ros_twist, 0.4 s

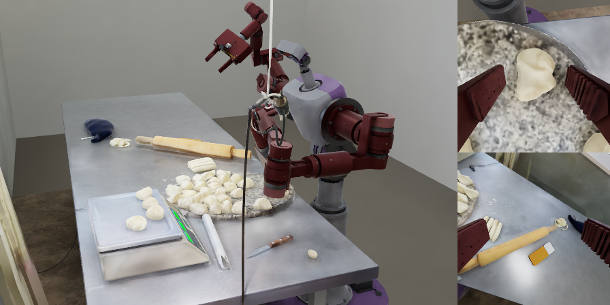R 261 -469 414, 77 3 -63, 32 -88 35, 92. L 197 88 52, -37 4 -93, 11 99 0, 59. Camera 978 1677 827, -32 -88 -34, -94 34 0

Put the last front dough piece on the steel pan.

right_twist: {linear: {x: 0.000, y: 0.000, z: 0.000}, angular: {x: 0.00, y: 0.00, z: 0.00}}
right_gripper: {position: 0.092}
left_twist: {linear: {x: -0.010, y: 0.006, z: -0.032}, angular: {x: 0.00, y: 0.00, z: 0.00}}
left_gripper: {position: 0.056}
